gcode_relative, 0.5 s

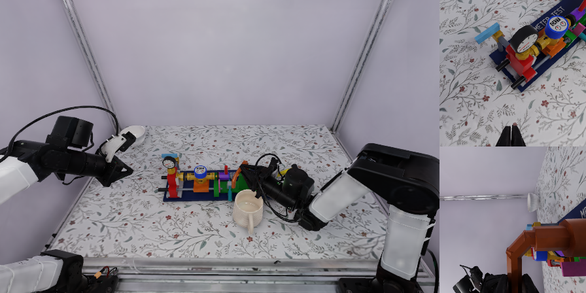R 309 -57 158, 68 73 1, -1 2 -100, 11. L 255 292 206, 52 -43 -74, -64 -77 0, 0. Camera -173 6 660, 77 2 -64, 1 -100 -2

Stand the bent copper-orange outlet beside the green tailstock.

T1 G91 G1 X-1.2 Y-11.3 Z-0.8 A-0.2 B0.3 C13.5 S0.0
